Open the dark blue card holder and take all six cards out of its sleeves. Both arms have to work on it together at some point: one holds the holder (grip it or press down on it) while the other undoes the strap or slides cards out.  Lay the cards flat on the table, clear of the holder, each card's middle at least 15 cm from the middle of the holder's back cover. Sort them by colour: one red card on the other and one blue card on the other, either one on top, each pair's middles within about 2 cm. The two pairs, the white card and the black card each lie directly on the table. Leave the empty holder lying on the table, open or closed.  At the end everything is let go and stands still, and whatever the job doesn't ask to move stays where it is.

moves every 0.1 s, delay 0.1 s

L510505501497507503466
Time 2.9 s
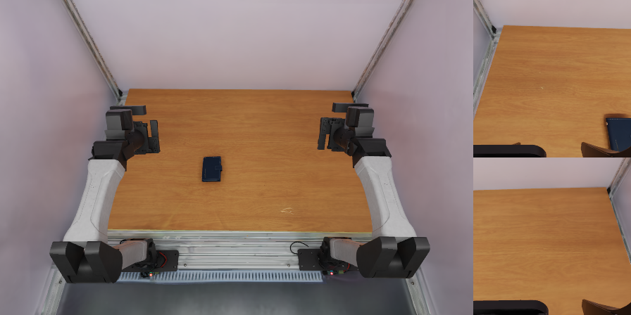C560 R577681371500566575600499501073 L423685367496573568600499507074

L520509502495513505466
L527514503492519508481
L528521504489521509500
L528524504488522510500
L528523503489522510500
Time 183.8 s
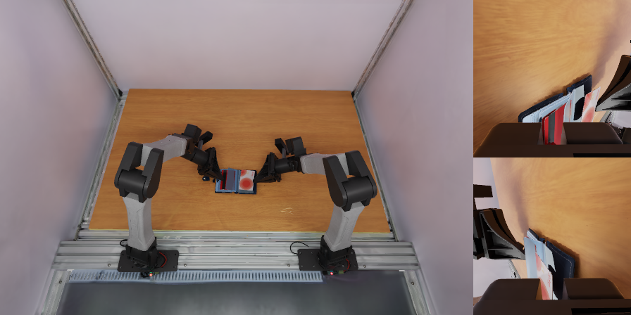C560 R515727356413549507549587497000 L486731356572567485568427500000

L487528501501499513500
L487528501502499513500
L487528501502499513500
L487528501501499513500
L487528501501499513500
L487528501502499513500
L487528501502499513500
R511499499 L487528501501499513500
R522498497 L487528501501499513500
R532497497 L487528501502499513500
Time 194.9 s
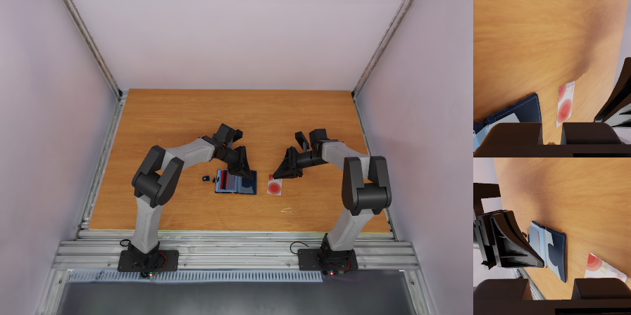C560 R533717356415552506552585497010 L515726354572568486568427498000

L461494510502499502500
L455491511504499501500
L453494506504501500500
L453501499503503500500
L455509495501503501500
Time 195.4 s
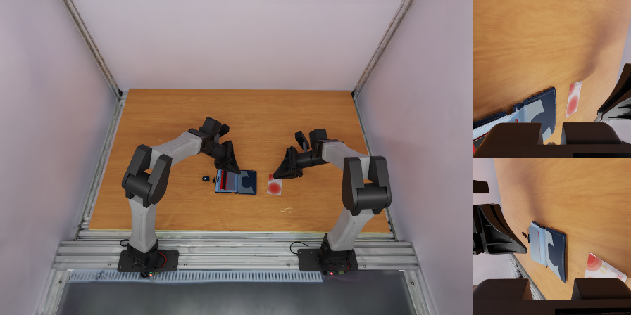C560 R533717356415552506552585497010 L501722359571569489570428501000

L463512494500503501500
L470512493501503500500
L475512493501503500500
L476512492
L478511493
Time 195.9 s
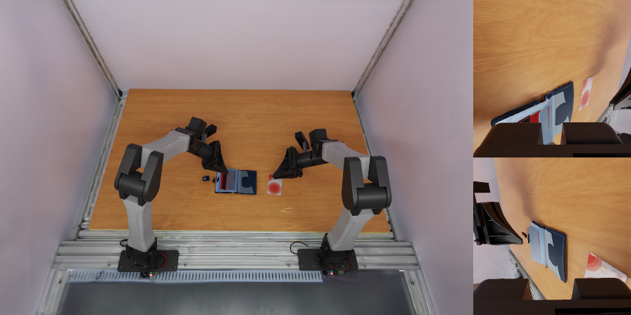C560 R533717356415552506552585497010 L490724359571569489570428499000

L481511492
L483511491
L486513490
L488515491
L489517491
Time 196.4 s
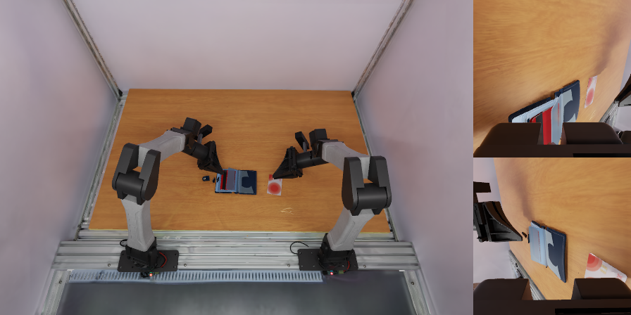C560 R533717356415552506552585497010 L486726360571569489569428498000

L490517492
L491516492497501501500
L491514492497501501500
L491514492497501501500
L491515492497500501500
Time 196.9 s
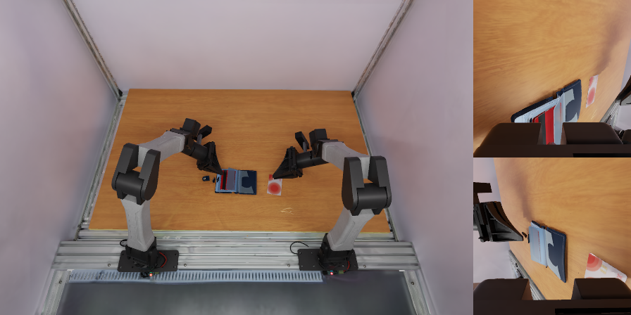C560 R533717356415552506552585497010 L486726360572569489569428496000

L491515492496500502500
L493512493497500502500
L496509495
L498508495
L499506498
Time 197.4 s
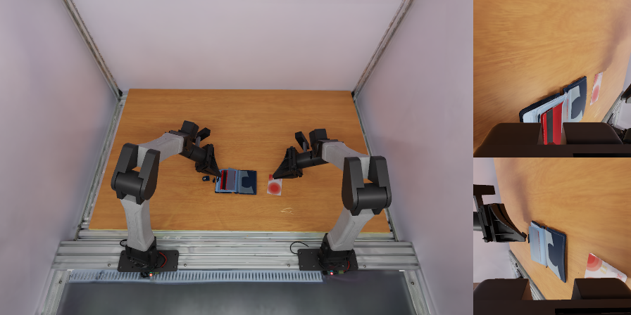C560 R533717356415552506552585497010 L484728358571569488569428497000

L499504499
L499502500
hold
hold
L507503499
L514504498
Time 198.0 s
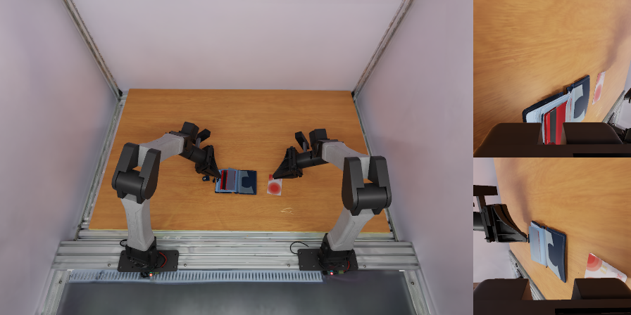C560 R533717356415552506552585497010 L484729357571569487570428498000

L516505498
L517504496
L518503496
L518501497
L518499497
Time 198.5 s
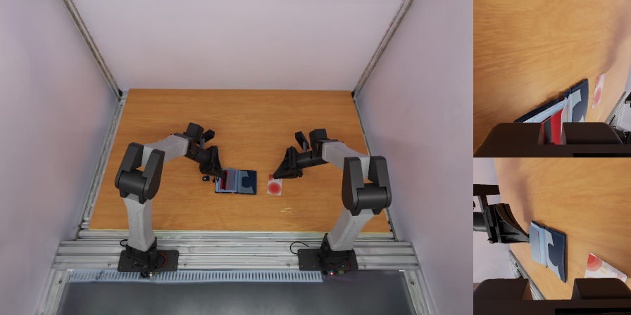C560 R533717356415552506552585497010 L488731358571569488569428496000

L518498497
L519494499
L521491500
L526487501
L531484504
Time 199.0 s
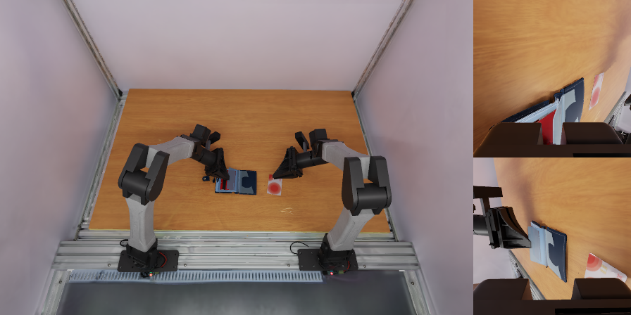C560 R533717356415552506552585497010 L494731355570570486570429498000

L534484506
L533486507
L529490506
L520492507
L518493507
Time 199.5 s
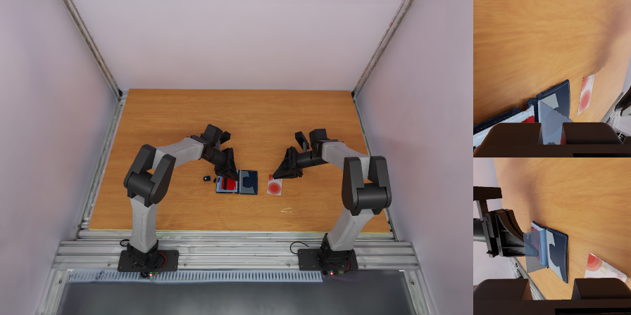C560 R533717356415552506552585497010 L503729354570570485571429498000

L517493508
L519494508
L519494507
L519494506
L518493506
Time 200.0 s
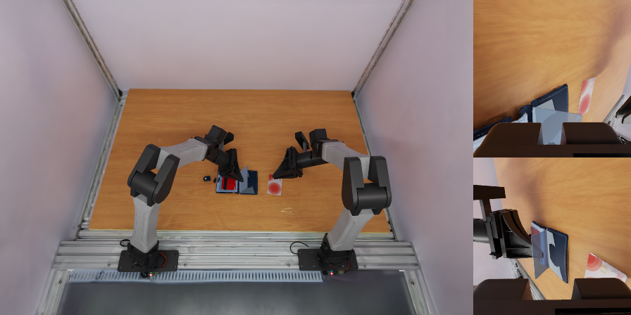C560 R533717356415552506552585497010 L506730354569570486571430499000

L517492507
L515492507
L512491507
L511491507
L511490507
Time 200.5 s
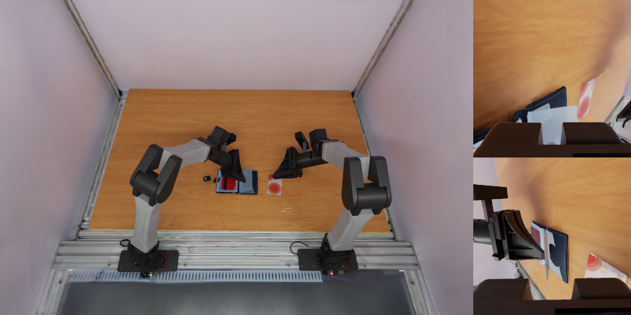C560 R533717356415552506552585497010 L508731354569571486571430500000

L511491507
L511491507502499498500
L508492505
L505495503
L502498501
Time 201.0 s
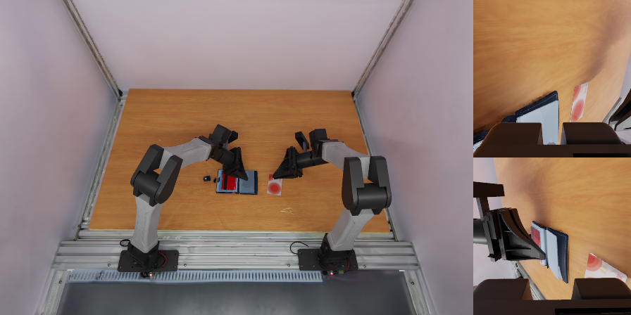C560 R533717356415552506552585497010 L510729355570570487570429499000

hold
hold
hold
L488493502
L477486504500498500500
R491501501 L465486504
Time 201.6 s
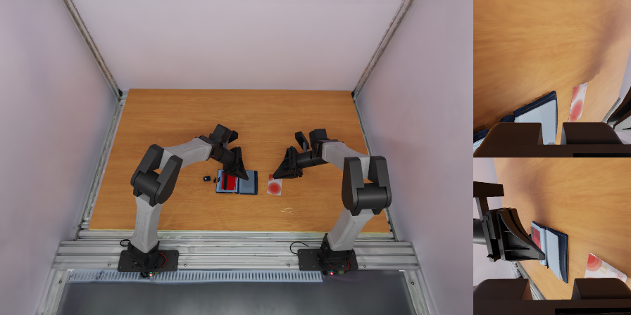C560 R533717356415552506552585497010 L510729355570570487571430501000

R482502501 L455484507504499498500
R476503500 L452482503505501497500
R474505496496501500500 L452487497504503496500
R473509495494502499500 L454494494504505496500
R479512493492502498500 L461497492503505496500
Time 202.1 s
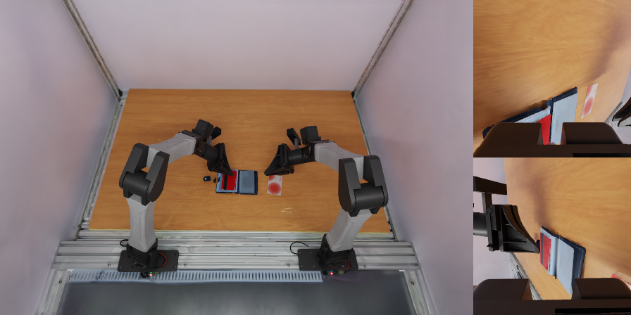C560 R524716359413549507549587505010 L494728359569572489572431505000

R477518492491503497500 L472502492503505496500
R474522495492503497500 L481505492504504496500
R470525494492503497500 L489509490503504497500
R469528493491503496500 L493512490501503497500
R477527493491504496500 L495511491500502497500
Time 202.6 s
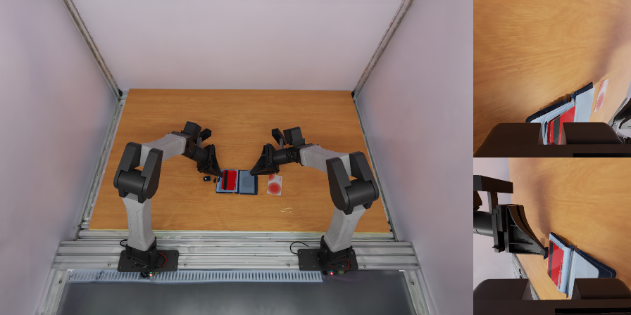C560 R511719359412547505547588507010 L485731360570571490571430501000

R485525494491505495500 L495513490499502498500
R489522495492505495500 L493516489497501499500
R490522496494504496500 L492520488496501501500
R491520495495503496500 L492519488496501502500
R494518496495503496500 L491519488496501503500
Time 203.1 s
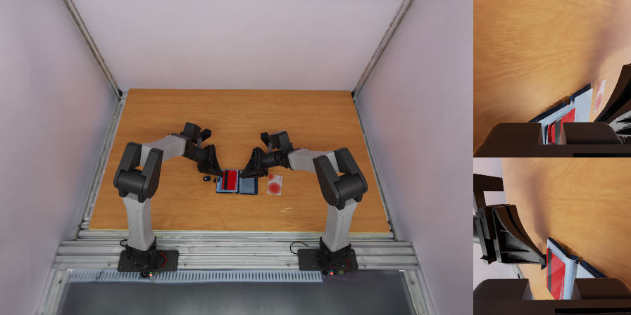C560 R502724359412548504548588503010 L486732360572569491569428499000

R497515497496503496500 L489524487497501505500
R499513499497503497500 L487528487497501507500
R500511499498503497500 L485530486496501508500
R501510499499503497500 L484532486496501509500
R501510498499502497500 L483535485496501510500
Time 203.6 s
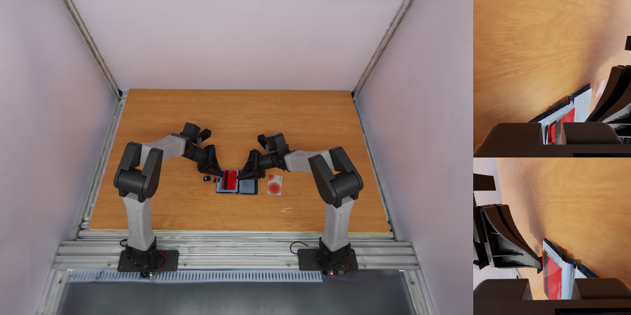C560 R500727359413549504549587501010 L486732360573568491568427499000

R501510498498502497500 L482537485496501512500
R501510498498502497500 L480540484496501513500
R501510498498502497500 L479541485496500513500
R501509498499502497500 L479541485496500513500
R502509499499502498500 L480541484496501513500
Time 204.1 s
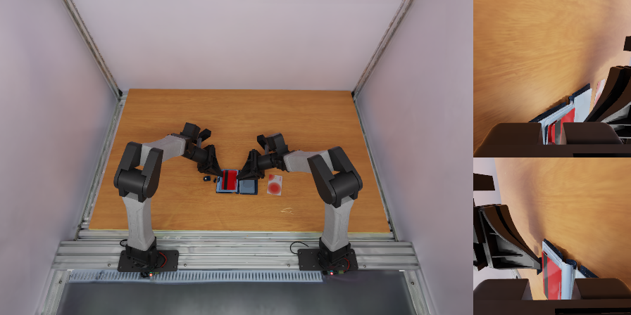C560 R499727358413549504549587500010 L486732360573568491568427499000

R502509499499502498500 L480541484496501513500
R503509498498502497500 L480541484496501513500
R503509498498502497500 L479541484496500513500
R503508498498502498500 L479540485496500514500
R503507497 L479541484496500514500
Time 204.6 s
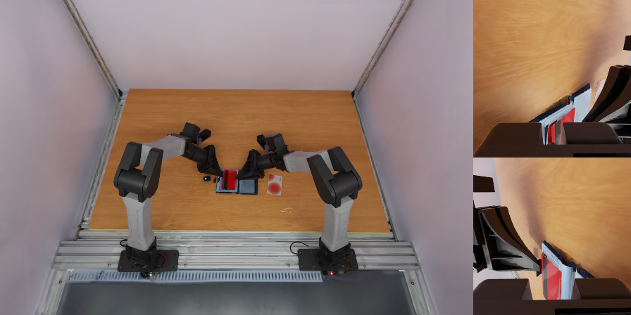C560 R499728359413550505550587500010 L486732360573568491568427499000

R502506497 L479540485496500514500
R501503498 L479541485496500514500
L479540485496500514500
L479540485496500514500
L479541485496500514500
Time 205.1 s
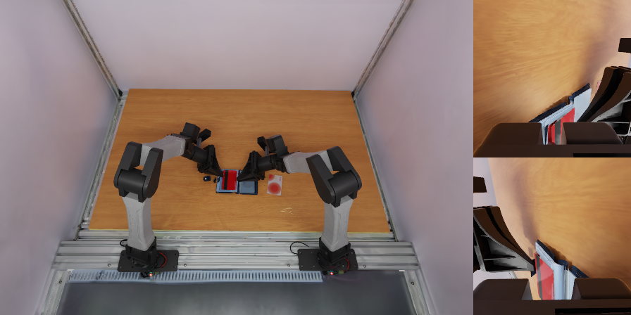C560 R500729358414551505551586498010 L486732360573568491568427499000

R498501500 L479540485496500514500
R495503500 L479541485496500514500
R493505500 L478540485496500514500
R493506499 L479540485496500514500
R495504500 L479541485496500514500
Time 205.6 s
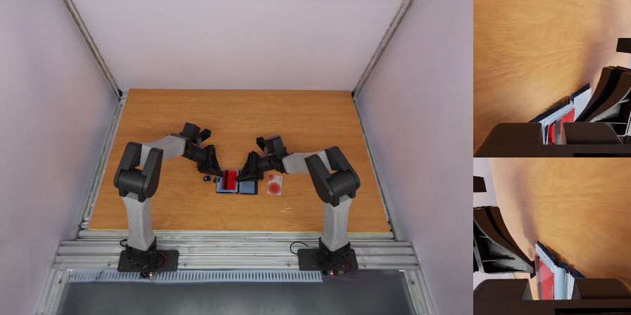C560 R498730358414551505551586498010 L486732360573568491568427499000

R497501501 L479541485496500514500
R498499502 L478541485496500514500
R499499502 L478541485496500514500
R499499501 L479540485496500514500
R498499501 L479541485496500514500
R499499501 L479541485496500514500
R499499501 L479540485496500514500
R499499501 L479540485496500514500
R499499502 L479541485496500514500
R499499502 L479541485496500514500
R499499502 L478541485496500514500
R499499502 L478540485496500514500
R499499502 L479540485496500514500
R499499502 L479541485496500514500
R499499501 L479540485496500514500
R499499501 L479541485496500514500
R499499501 L479541485496500514500
R499499501 L479540485496500514500
L479540485496500514500
L478541485496500514500
L478541485496500514500
L479541485496500514500
R500499501501500500490 L479541485496500514500
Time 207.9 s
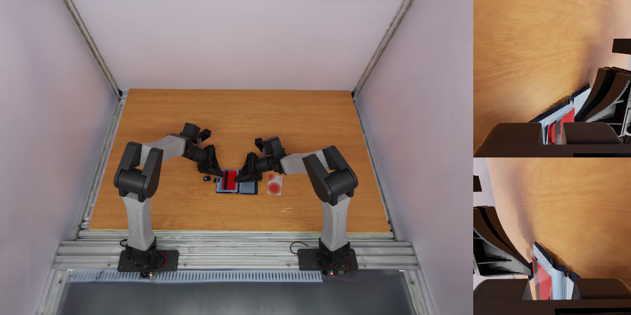C560 R497731358414551505551586498010 L486732360573568491568427499000

R500499501501500500490 L479540485496500514500
R501500501500500499495 L479541485496500514500
R501500501500500499495 L479541485496500514500
R501500501500500499495 L478541485496500514500
L478540485496500514500
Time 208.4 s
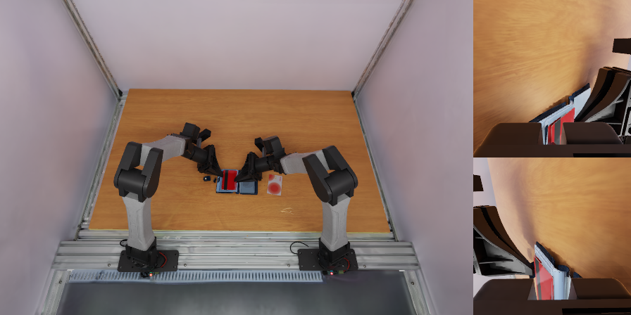C560 R497731358414551504551586498006 L486732360573568491568426499000

L479541485496500514500
L479541485496500514500
L479540485496500514500
L479540485496500514500
L479541485496500514500
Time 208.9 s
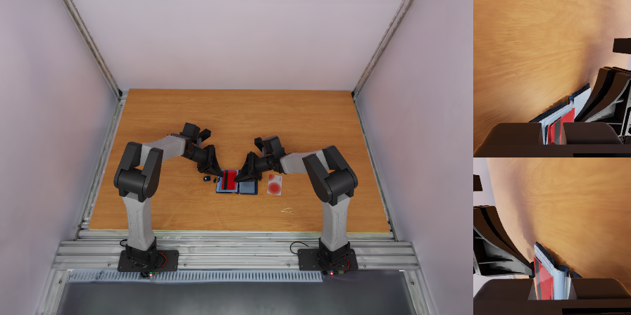C560 R497731358414551504551586498006 L486732360573568491568426499000

L479541485496500514500
L479540485496500514500
R503498501 L479540485496500514500
R506497500 L478540485496500514500
R509496499 L478540485496500514500
R512496499 L479541485496500514500
R514496498 L479540485496500514500
R515496498 L479540485496500514500
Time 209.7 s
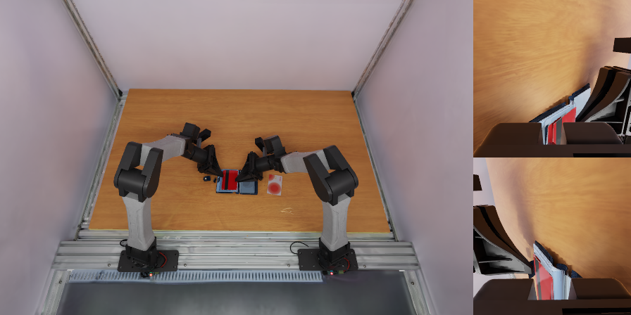C560 R498731358414551503551586498006 L486732360573568491568426499000

R513495498 L479540485496500514500
R514495498 L479540485496500514500
R517495498 L479541485496500514500
R518495498 L479541485496500514500
R516495498 L478540485496500514500
